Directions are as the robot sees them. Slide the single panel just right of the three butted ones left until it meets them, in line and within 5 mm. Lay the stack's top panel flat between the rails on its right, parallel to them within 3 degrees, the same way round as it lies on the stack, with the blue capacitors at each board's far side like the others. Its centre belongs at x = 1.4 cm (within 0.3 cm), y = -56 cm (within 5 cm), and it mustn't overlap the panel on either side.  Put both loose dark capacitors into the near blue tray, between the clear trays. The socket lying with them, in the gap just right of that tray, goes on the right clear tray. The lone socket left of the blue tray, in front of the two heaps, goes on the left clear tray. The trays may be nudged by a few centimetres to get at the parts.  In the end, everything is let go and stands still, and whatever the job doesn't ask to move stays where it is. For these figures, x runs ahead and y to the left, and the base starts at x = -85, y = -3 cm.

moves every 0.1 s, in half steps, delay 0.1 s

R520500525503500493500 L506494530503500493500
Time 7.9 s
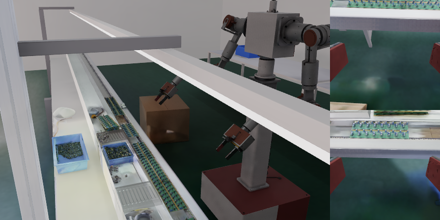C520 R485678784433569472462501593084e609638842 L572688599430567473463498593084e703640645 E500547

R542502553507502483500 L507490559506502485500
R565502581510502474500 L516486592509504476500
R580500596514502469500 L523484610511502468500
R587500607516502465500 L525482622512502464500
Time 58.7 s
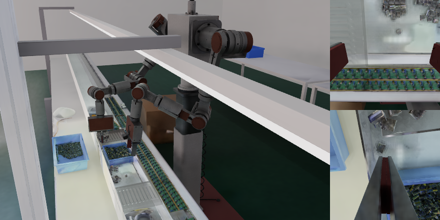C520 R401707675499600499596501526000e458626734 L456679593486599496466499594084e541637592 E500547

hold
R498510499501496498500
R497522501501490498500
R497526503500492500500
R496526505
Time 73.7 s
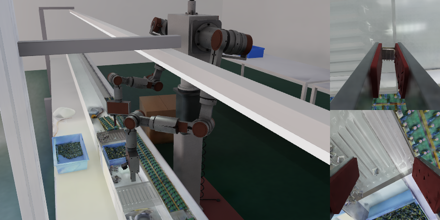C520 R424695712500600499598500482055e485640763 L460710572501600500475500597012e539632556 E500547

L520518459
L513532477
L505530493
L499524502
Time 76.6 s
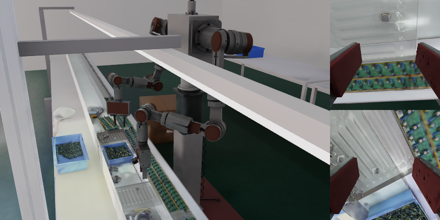C520 R424695712500600499598500482055e484640763 L473698567501600500475500597054e551633549 E500547

hold
hold
hold
hold
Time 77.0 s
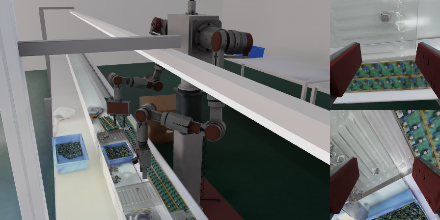C520 R424695712500600499598500482055e484640763 L473698567501600500475500597054e551633549 E500547

hold
hold
hold
hold
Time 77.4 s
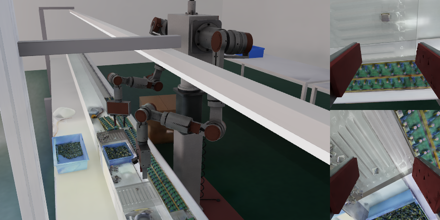C520 R424695712500600499598500482055e484640763 L473698567501600500475500597054e551633549 E500547

done
